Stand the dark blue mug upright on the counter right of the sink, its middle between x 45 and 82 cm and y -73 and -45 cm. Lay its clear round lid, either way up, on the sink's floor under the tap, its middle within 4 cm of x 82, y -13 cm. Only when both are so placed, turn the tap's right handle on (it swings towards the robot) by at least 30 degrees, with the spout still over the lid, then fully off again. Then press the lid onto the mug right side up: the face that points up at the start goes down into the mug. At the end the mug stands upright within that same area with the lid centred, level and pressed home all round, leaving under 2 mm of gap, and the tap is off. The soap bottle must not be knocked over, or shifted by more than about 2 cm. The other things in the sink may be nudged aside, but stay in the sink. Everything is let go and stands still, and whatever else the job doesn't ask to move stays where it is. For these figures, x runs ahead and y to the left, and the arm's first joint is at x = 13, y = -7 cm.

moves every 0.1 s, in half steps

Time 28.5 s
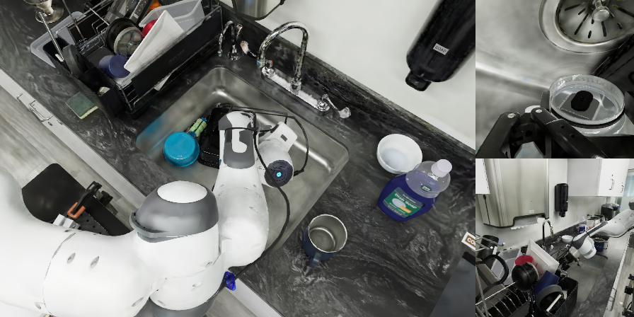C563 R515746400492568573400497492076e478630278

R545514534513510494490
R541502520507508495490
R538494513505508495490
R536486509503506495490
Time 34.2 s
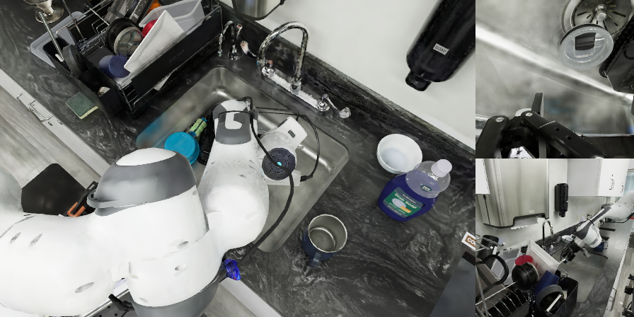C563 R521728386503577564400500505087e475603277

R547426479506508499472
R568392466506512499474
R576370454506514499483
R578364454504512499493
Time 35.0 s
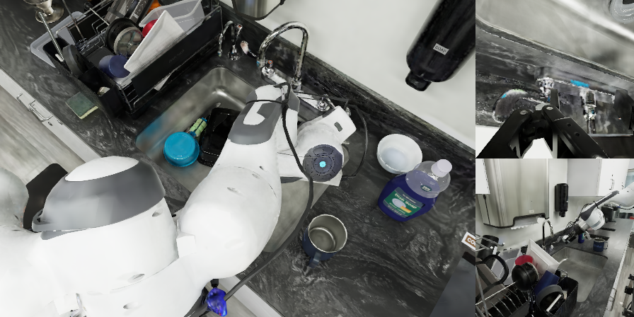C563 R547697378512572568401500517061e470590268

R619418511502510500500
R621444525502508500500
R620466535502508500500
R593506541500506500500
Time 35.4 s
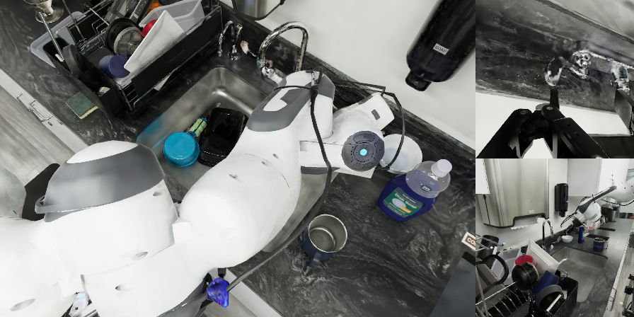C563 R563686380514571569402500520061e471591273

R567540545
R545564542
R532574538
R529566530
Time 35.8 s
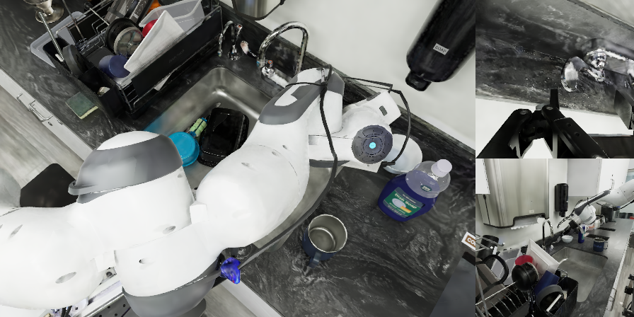C563 R568693386514571569402499521061e474598280

R528556524
R527546520
R525544519
R520532511497500496473
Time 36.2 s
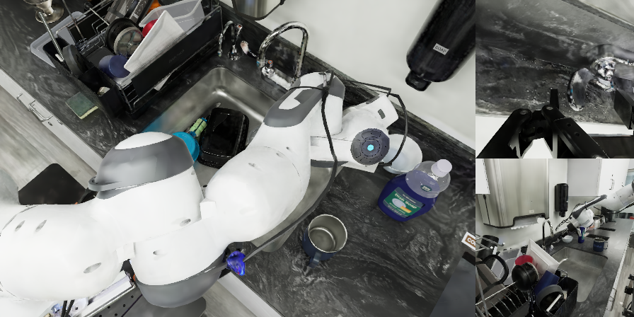C563 R570699389515570570403498523059e475604283

R515524508497498496473
R512516502497498496475
R510512499497498494484
R510510499495498495494
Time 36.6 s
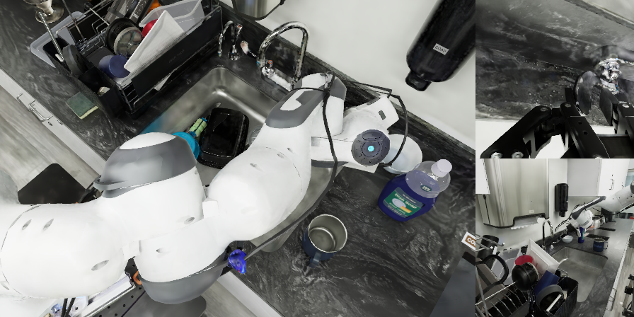C563 R571700389515570570403497523033e476606284

R506510499495498495500
R504510499
R504508499
R504506499
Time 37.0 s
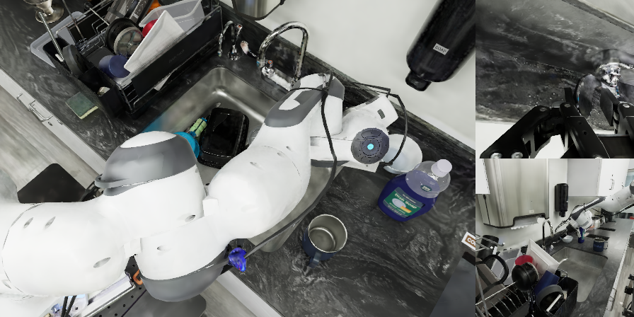C563 R572701389515571569402499522034e476607285

R504502499
hold
hold
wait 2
R487500492
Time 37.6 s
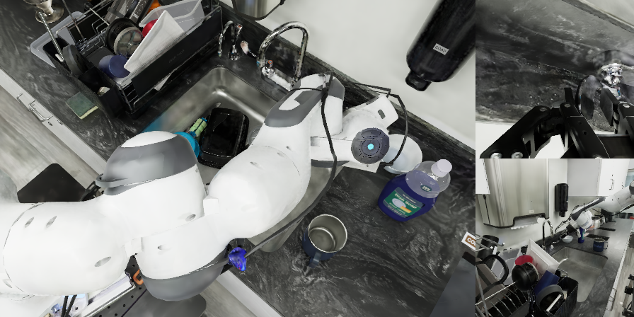C563 R572701389515571569402500522034e476607285

R471500482
R454500475
R438496467
R428490464
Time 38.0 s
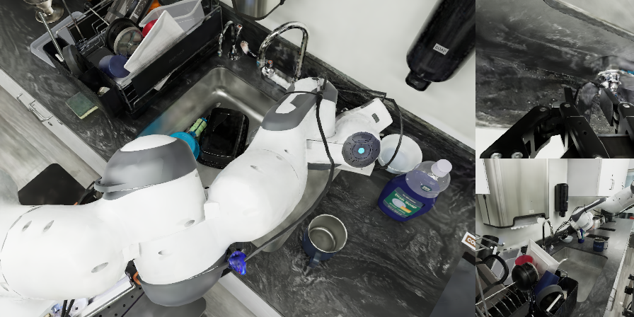C563 R570703388518571568403501525034e476606283

R418486466
R413486470500494502500
R410486477500494502500
R415486484498494502500
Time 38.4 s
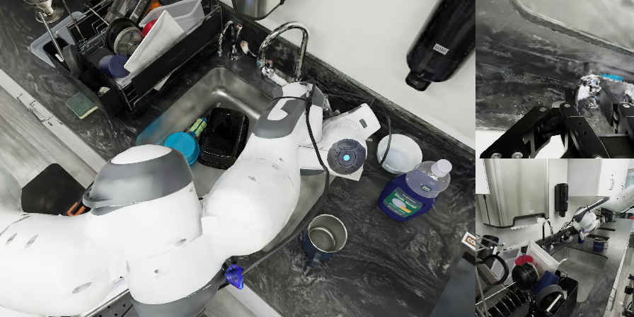C563 R562703385518570569403500525034e475602278

R422486489
R432484492
R439484495
R449484495
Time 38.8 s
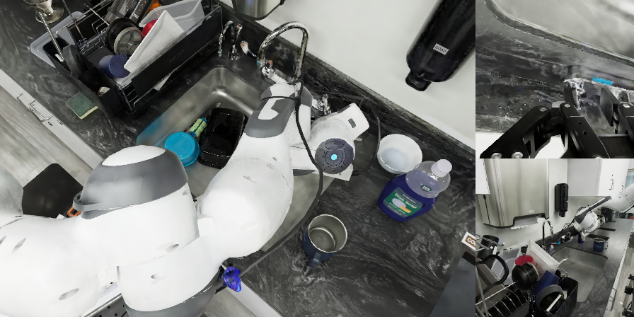C563 R556703385517571568403501523034e474599276

R457484494
R465484493
R469484493
R471484492
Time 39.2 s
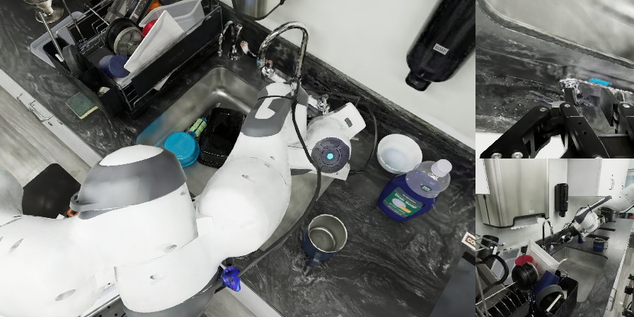C563 R555703385517571568403501523034e474598276

R473484492
R477486493
R483488494
R489494496
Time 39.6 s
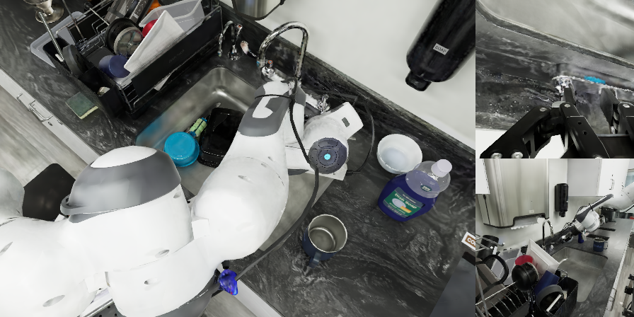C563 R552701384516571568403500523034e473596274

R494498499
hold
R500504502
R503504504
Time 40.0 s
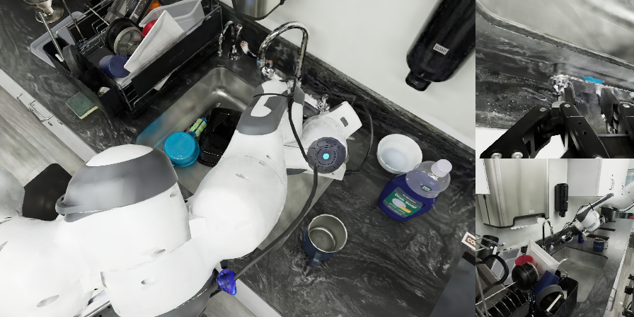C563 R551701384515571568402500522034e473595274

R505504503
R505504503
R505504503
R505504503
R505504503
R505504503
R505504503
R505504503
R505504503
R505502503
R504502501
R504498501
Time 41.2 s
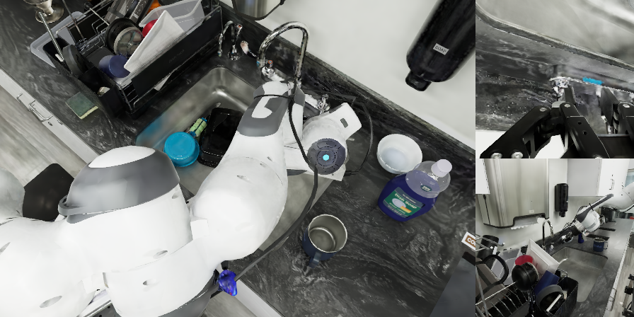C563 R551702384515571568402499522034e473595274

R504498501
R502496502
hold
hold
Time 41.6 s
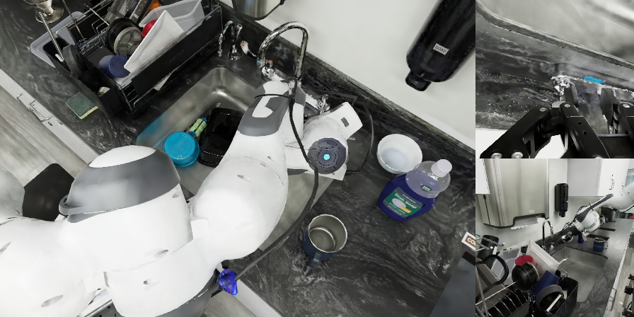C563 R552701384515571569403500522034e473596274

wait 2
R504500497
R509500495
R513500494
R515502494
R517504493
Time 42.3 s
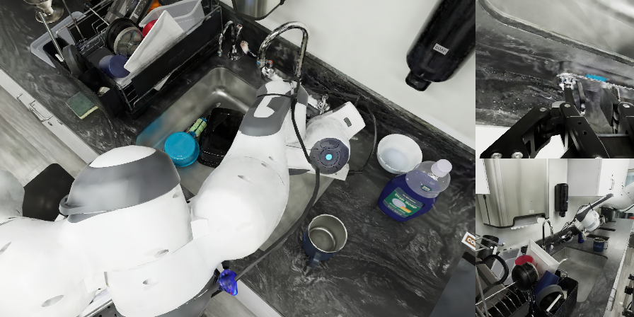C563 R553700384516571569403500523034e473596274

R515506494
R517508491
R517508493
R515508494
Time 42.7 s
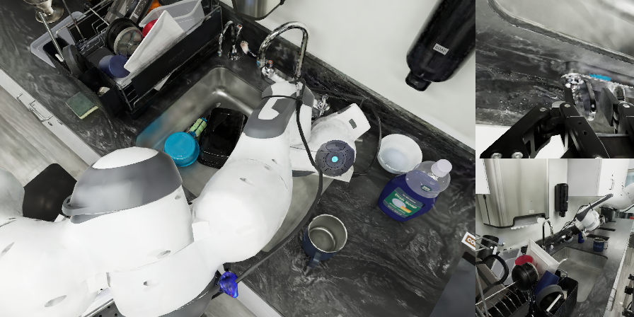C563 R556700383516571569403500523034e473597274

R515508494498500500500
R517508493
R515508494498502502500
R517508493498504502500
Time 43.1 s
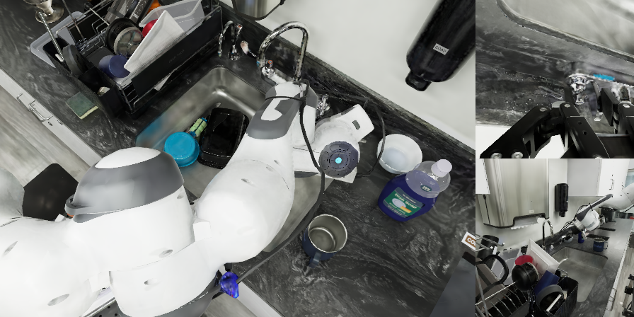C563 R558700382517571569403500524034e474597274

R519506493498506502500
R521506493498508502500
R523506493498510502500
R525506492499514504500
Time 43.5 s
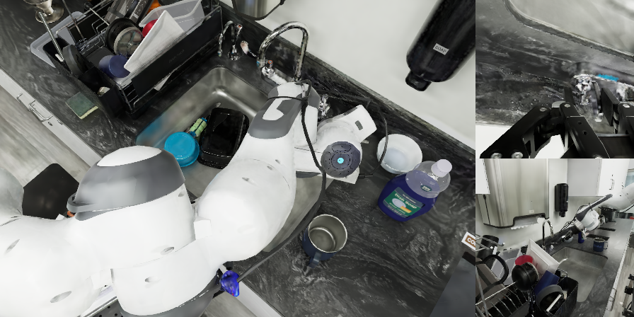C563 R560701382518571568403501525034e474598275

R523506493499514504500
R525504494499516504500
R527504494496516503500
R527504494496516503500
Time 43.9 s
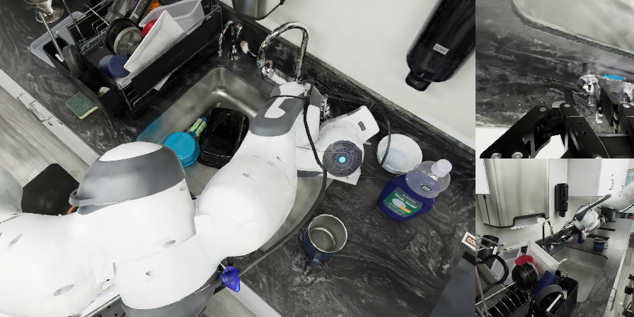C563 R562701382520571567404500528034e474598277

R529502494496518501500
R529500494498518500500
R527498494498518502500
R527498494498518502500
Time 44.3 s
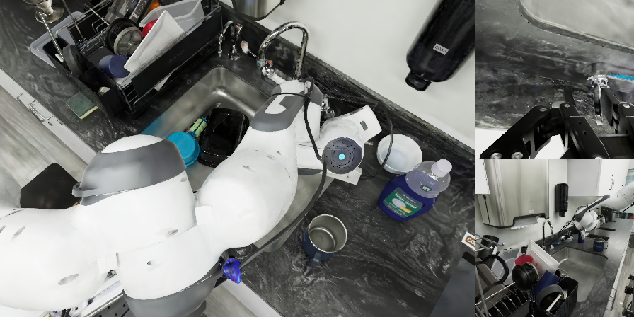C563 R565701382523572566406500533034e474598279

R529498494498518502500
R527498494498516500500
R528498496496516501500
R530498496496518503500
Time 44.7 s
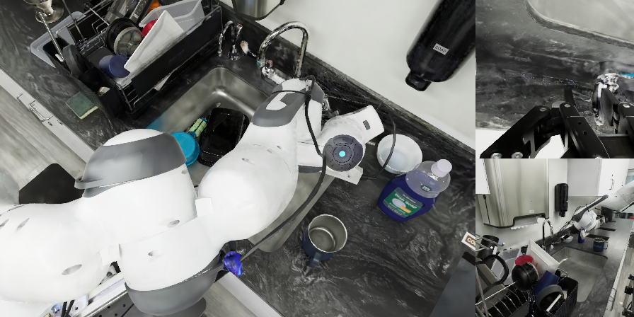C563 R568702382526572564407500537034e474599281

R528496496498518502500
R526496498498518502500
R526496498498516502500
R524496498498516500500
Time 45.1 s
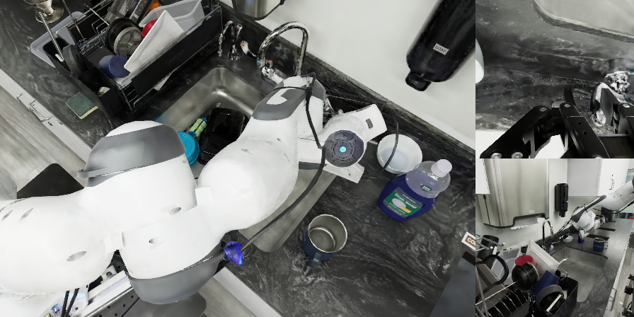C563 R570702383528573563409500541034e474599284

R526496498498514500500
R526496500498512500500
R524496500498512502500
R524496500500510502500
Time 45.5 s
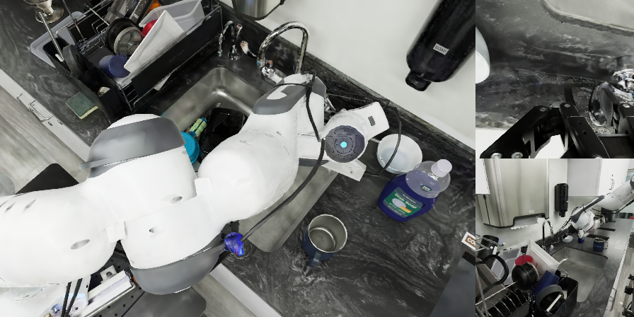C563 R573702383530573561410501543034e474600287

R525496502500510502500
R525498502501508504500
R525500504501508504500
R525502506501506504500
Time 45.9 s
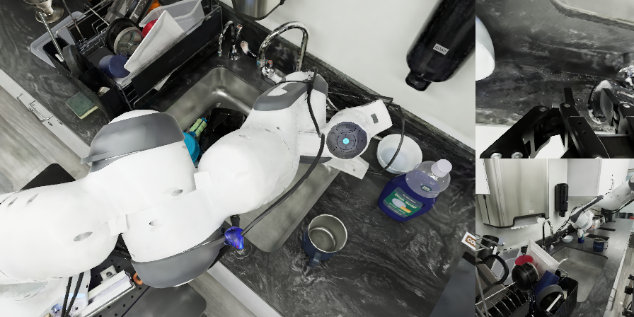C563 R575701384531573561410501544034e474600289

R525502506501506504500
R500500500500500500500
hold
hold
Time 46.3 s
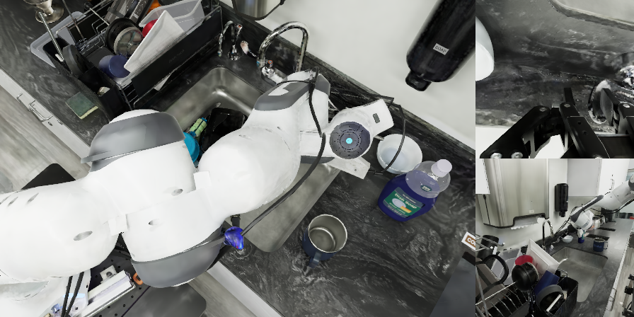C563 R575701384530574561410501543034e474600289

hold
R497486492500500500522
R494472487500500500522
R488450475500500500519
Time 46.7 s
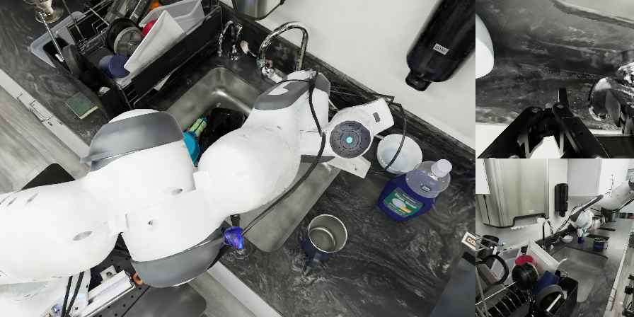C563 R575700384530573561410501543045e474600289

R482432462500500500511
R450442451496498503480
R419458445493494505478
R386506454487490508480
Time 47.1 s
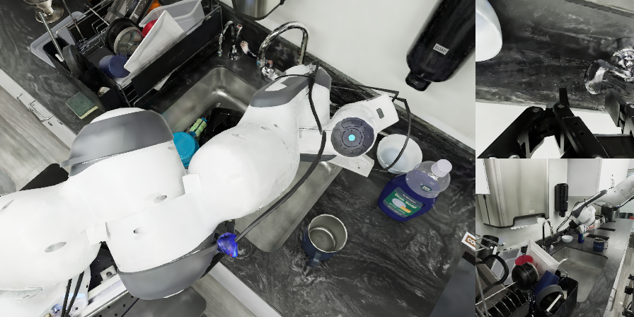C563 R574692382530573562410502543044e472593285

R363546466483488509490
R352576473483486509500
R353588479483486507500
R357590477482486505500
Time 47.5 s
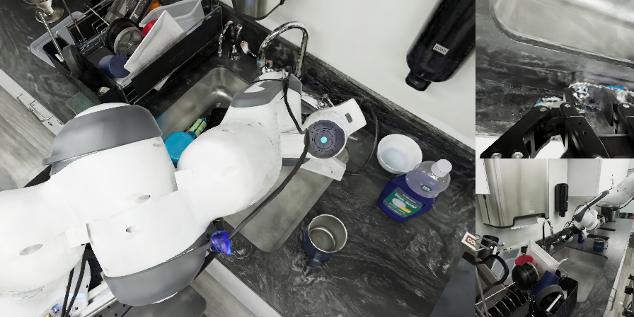C563 R553703381521578559406499535033e470588283

R363586478482488503500
R374588484478490503500
R381590491476490502500
R400596509470496500500
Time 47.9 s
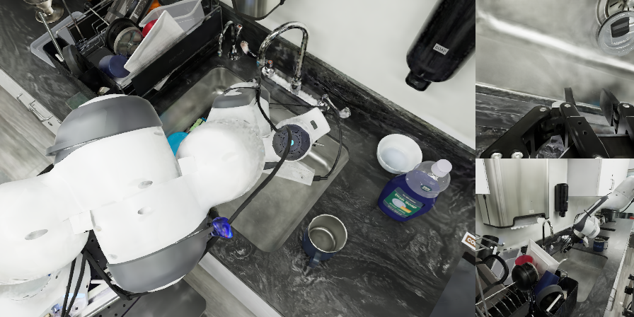C563 R534718381515584553404499528033e469589289

R417600524468502501500
R442588535468510501500
R466576541469514498500
R487554536475516498500
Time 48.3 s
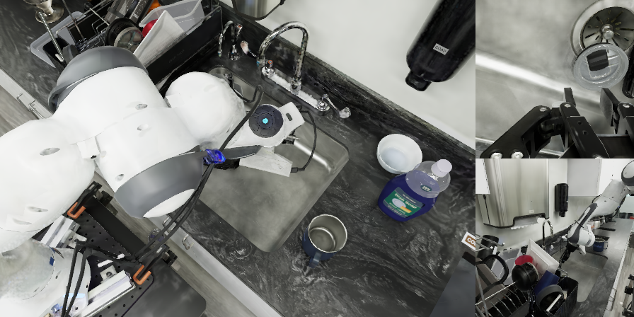C563 R524732387514591538404503528033e465591309

R498544529481516497500
R502536514488514500500
R504534501490512503500
R507528491495510505500
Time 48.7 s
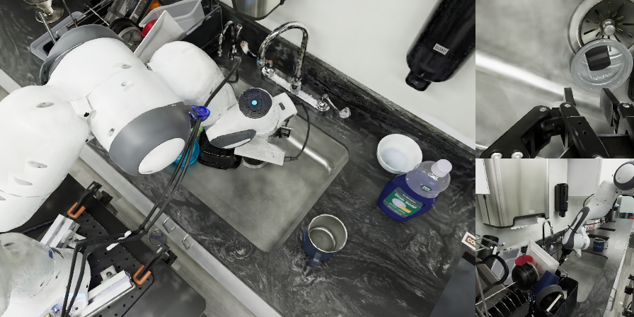C563 R523736392518593532405508530033e459593321

R506522487497510505500
R502516486497508507500
R498514488499508506500
R495512491499508506500
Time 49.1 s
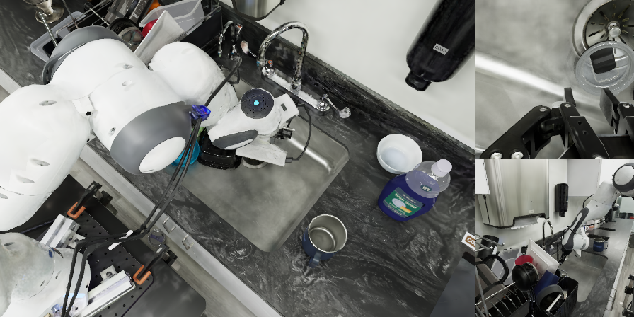C563 R524737391518593531405508531033e459594322

R495512491499508506500
R495510491499506504500
R497508492
R497504496
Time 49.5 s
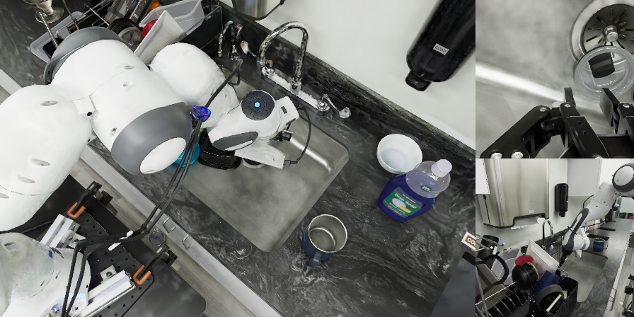C563 R524738390517594530406506534033e459595322

hold
hold
hold
hold
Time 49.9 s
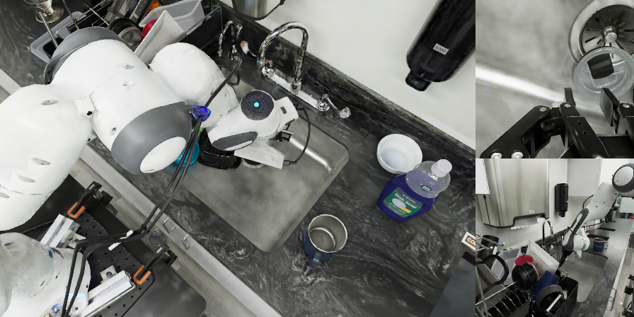C563 R523739390517594530406506534033e459596322

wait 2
R505526509
R509552519
R512574527500498500500
R515586530
R516578526
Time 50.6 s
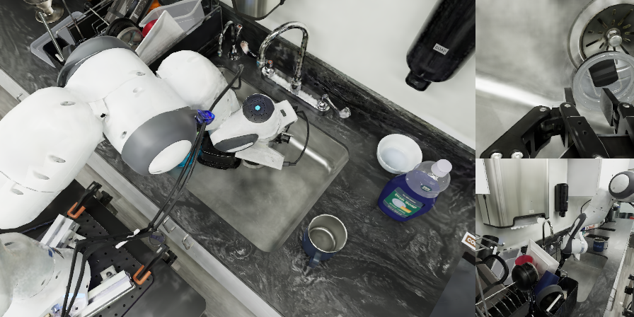C563 R524747393516594530406506534033e460602325

R518564524
R517546520
R516532516
R514520510
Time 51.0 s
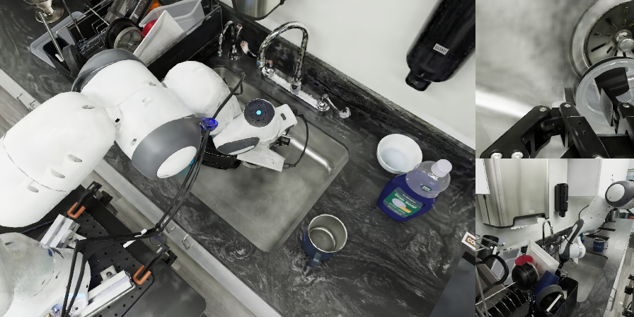C563 R525754395517594530406506534033e461610327

R509512507
R507506503
R504504501
R502504502
